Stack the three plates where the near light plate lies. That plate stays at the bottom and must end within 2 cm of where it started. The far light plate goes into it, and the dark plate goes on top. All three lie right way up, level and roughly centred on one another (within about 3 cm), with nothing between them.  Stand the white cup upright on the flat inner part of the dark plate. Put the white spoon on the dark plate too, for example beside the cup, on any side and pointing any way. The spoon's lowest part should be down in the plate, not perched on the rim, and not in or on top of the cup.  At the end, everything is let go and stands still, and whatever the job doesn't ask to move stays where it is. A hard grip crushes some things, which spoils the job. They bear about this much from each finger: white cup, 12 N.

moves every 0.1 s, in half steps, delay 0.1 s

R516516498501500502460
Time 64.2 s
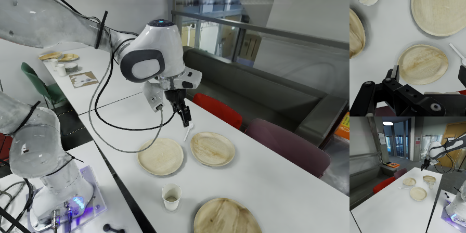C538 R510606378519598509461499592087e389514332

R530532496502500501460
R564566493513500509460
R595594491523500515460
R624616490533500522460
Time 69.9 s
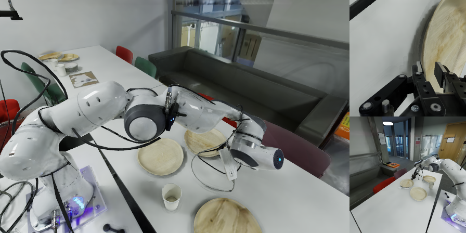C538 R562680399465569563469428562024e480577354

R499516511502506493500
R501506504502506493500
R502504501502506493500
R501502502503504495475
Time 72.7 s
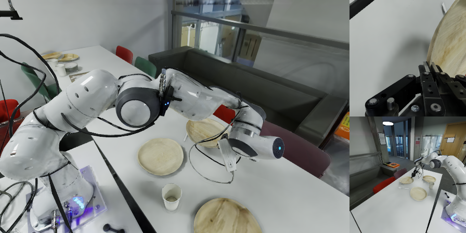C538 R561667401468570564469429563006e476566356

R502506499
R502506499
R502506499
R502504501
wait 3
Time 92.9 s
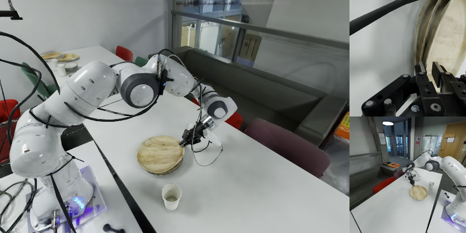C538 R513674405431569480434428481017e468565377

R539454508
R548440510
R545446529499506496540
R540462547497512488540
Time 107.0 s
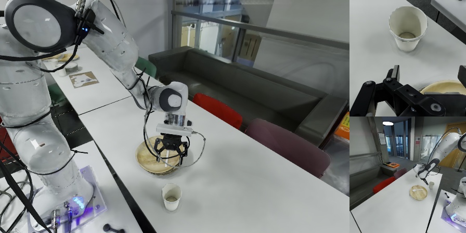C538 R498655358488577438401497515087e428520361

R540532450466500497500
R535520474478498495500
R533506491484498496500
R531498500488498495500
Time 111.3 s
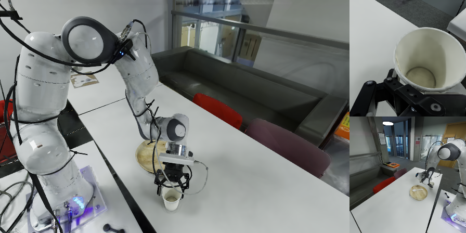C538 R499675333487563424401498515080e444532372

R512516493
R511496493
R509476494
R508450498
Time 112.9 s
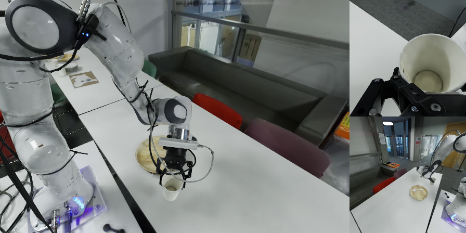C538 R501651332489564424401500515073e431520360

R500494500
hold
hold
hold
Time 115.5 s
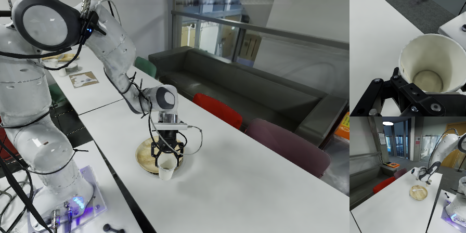C538 R495652357502565424400499496073e426520364

R447502659499456498500
R451510656499456498500
R459536635499466496500
R472562619497474497500
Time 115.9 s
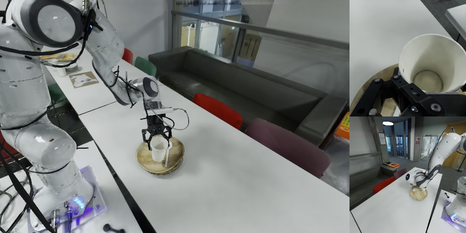C538 R486653382520565427404499472073e421520370

R489580582497486497500
R502592555497492497500
R511584532
R514572521
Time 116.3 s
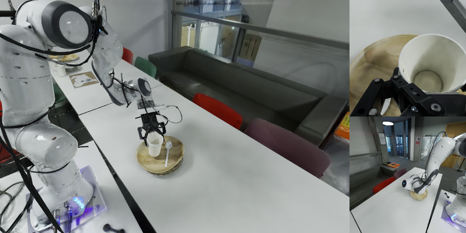C538 R482661393527564428407498464073e422524378

R515548519
R515528519
R515516517
R515510517
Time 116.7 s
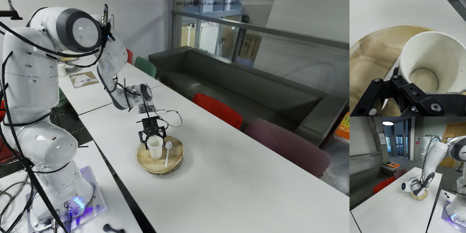C538 R482668393526563427407498464073e425528383

R512510513
R512510513
R511510510
R510508508
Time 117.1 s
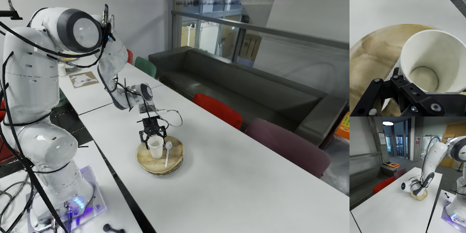C538 R482668394527564428407499464073e425528384

R505506505
R502504501
hold
hold
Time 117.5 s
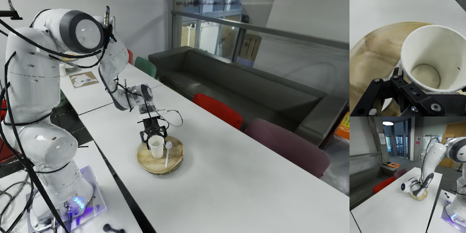C538 R483669395528564428407500463073e425529385

hold
hold
hold
hold
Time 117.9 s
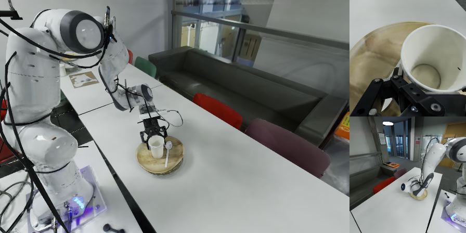C538 R483669395528564428407500463073e425529385

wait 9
R500496500501500502514
R500496500501500502514
R500496500501500502512
hold
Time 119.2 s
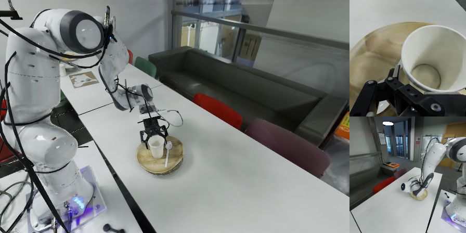C538 R484669395528564428407500463085e425529384

R493486512
R488474524
R480446543
R471418555
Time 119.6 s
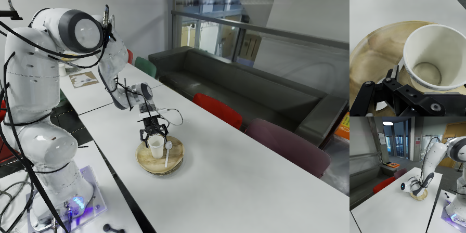C538 R483668397529565430407501462087e425528383

R465386563
R461364564
R464378551497504503500
R469400533497504503500
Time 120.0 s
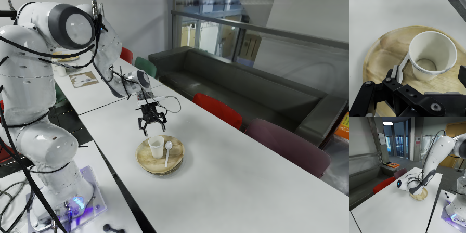C538 R481653407530565430408502462087e421524379

R475442515495504505500
R480474501495506505500
R481494497495506505500
R482500496493506506500
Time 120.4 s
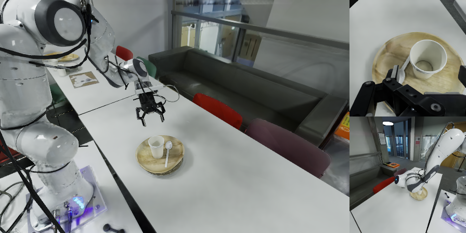C538 R480643410531565431408503462087e417521375

R482500496493504506500
R483500498495504505500
R488502501495504503500
R493502504
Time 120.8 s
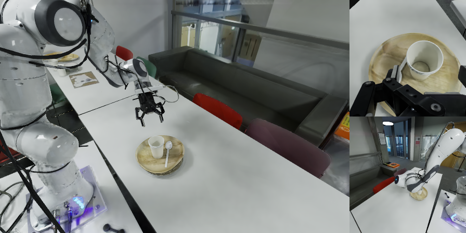C538 R478643409529565430407501463087e417521375

R499502504
R503504503
R504504501
R504502499
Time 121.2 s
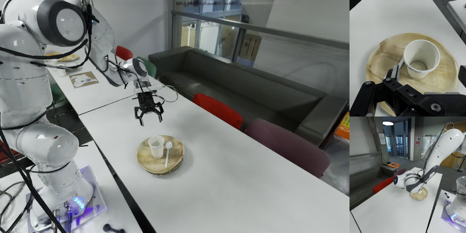C538 R477643410528564428407500464087e417522376

hold
hold
hold
hold
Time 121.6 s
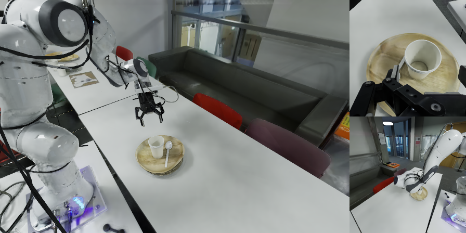C538 R478643410528564428407500464087e418522377

hold
hold
hold
hold
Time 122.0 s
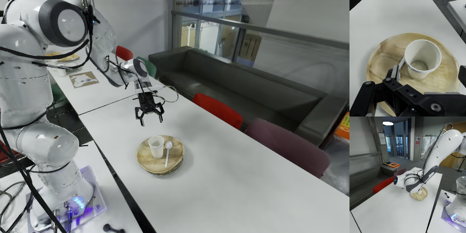C538 R478643410528564428407500464087e418522377

hold
hold
hold
hold
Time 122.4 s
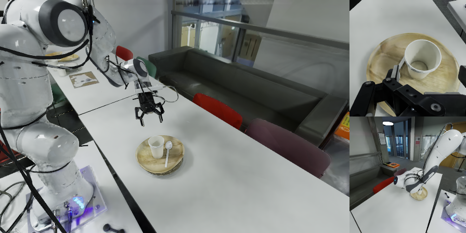C538 R478643410528564428407500464087e418522377

hold
hold
hold
hold
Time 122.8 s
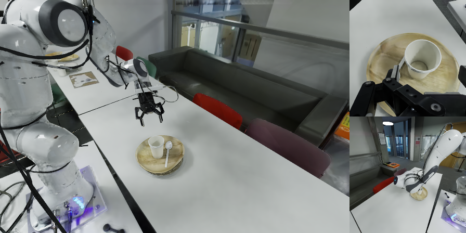C538 R478643410528564428407500464087e418522377

done
